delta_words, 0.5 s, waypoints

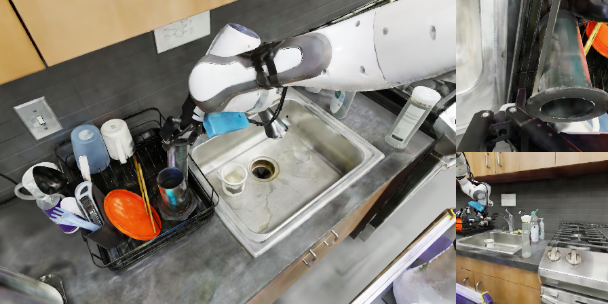R -131 602 507, -47 87 -17, -64 -47 -61, 82. Camera 875, 0 78 63, 100 0 0

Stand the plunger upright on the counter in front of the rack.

R left 5 up 20 tipaway 13 tipleft 5 close 40
